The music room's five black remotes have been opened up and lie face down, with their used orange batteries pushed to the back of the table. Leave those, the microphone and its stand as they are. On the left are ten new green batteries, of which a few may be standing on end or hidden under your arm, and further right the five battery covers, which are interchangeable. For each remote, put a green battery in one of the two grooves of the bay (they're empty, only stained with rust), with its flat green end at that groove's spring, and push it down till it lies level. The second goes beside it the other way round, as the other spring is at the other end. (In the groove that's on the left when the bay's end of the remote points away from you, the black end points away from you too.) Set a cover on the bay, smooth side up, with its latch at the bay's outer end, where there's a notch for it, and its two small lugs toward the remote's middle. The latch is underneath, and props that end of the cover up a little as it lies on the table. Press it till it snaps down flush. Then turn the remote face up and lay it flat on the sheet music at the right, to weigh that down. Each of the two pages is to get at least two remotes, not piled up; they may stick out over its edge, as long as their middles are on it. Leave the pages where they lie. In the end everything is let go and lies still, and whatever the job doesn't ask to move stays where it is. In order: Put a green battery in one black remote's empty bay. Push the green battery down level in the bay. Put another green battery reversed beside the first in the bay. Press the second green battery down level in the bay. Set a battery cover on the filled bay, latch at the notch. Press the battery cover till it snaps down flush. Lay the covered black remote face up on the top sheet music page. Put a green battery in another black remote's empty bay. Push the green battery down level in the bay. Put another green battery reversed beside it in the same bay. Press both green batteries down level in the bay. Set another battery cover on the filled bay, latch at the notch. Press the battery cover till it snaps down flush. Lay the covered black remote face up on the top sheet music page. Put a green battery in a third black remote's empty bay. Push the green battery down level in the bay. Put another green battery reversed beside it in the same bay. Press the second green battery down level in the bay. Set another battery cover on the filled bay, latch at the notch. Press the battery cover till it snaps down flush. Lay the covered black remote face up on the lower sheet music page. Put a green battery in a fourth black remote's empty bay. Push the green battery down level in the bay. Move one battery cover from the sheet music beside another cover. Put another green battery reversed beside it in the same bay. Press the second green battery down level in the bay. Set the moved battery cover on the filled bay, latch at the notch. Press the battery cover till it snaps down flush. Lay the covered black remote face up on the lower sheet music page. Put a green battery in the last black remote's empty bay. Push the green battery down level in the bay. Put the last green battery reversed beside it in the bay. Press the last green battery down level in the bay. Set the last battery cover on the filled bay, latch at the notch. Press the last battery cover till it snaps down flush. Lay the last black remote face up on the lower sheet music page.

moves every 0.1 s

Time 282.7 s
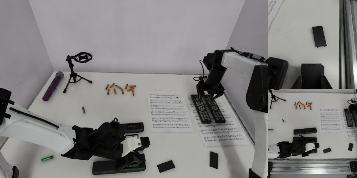C541 R591649399501600504400501496062 L505653324573567513514503401030

L489499499
L490498499
L491497499
L492496498
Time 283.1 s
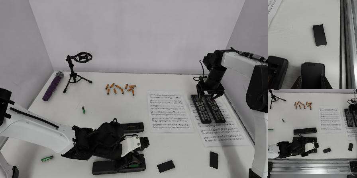C541 R591649399501600504400501496062 L504654324573567512515502401030

L492496498
L494497498
L497498499
hold
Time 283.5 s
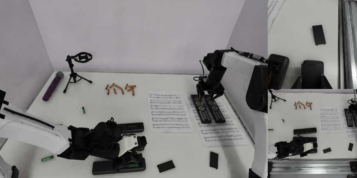C541 R591649399501600504400501496062 L503653323574566512514502401030

L499502500
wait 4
L500502500501502501500
L500503500502504501500
L500508500503507502500
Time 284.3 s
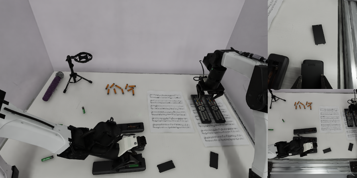C541 R591649399501600504400501496062 L502653323574566511514501401031

L500513499503509502500
L501513499503508502500
L501517498502506503500
L500517497501504503500
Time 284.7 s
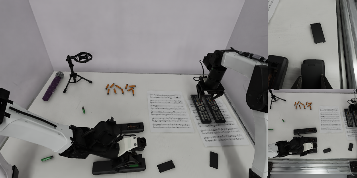C541 R591649399501600504400501496062 L502655324574566508509503400031

L500517498501503503500
L500517498500502504500
L499515498500502503500
L499515498500502503500
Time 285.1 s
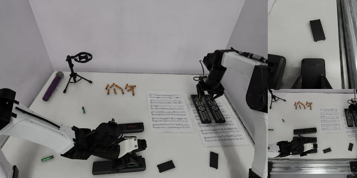C541 R591649399501600504400501496062 L502657324574567508508503400031

L500514498500502503500
L499514498500502503500
L499512498500502503500
L499509499501502502500
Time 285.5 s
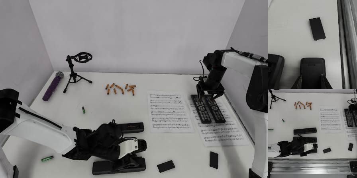C541 R591649399501600504400501496062 L502658324573568507508502400031

L499508499
L499508499501502502500
L499509499501502503500
L499508499
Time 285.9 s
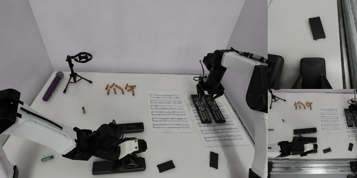C541 R591649399501600504400501496062 L502659323573568507507503400031

L499506499
L500502499
hold
hold
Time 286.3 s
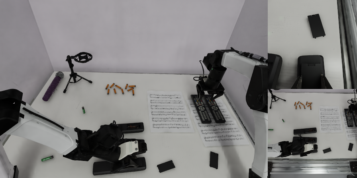C541 R591649399501600504400501496062 L502661323572569507506503400031

L501500500499499500500
L502500501
L502500501499498499500
L503499502499497498500
L503499502499497498500
L503499502499498498500
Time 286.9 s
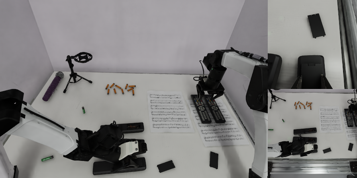C541 R591649399501600504400501496062 L502661323572569507506503400031

L505488503500498496514
L506477503501498493510
L506475503501498493507
L506472503502498492500
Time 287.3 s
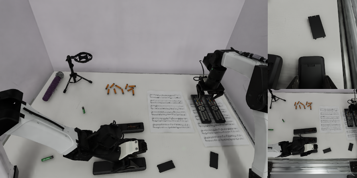C541 R591649399501600504400501496062 L503660323573568507507503400041

L503475503502498494500
L500479502501498497500
L497483502
L495485502
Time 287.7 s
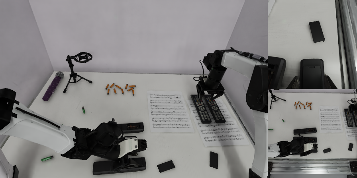C541 R591649399501600504400501496062 L503656324574566507507504400041

L497487502
L498488503
L498490503501498499470
L498491503501498499470
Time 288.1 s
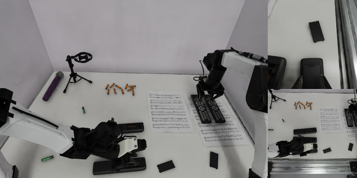C541 R591649399501600504400501496062 L502656323574567507507504400020

L499490503501498499481
L499489503
L500490503
L500493503
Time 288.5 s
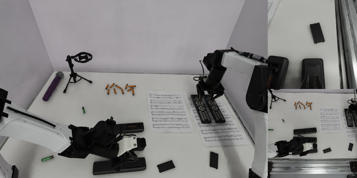C541 R591649399501600504400501496062 L502653324575566509508505400010

L499506501499499502500
L498515500498499504500
L497520500498500505500
L498519500498500505500
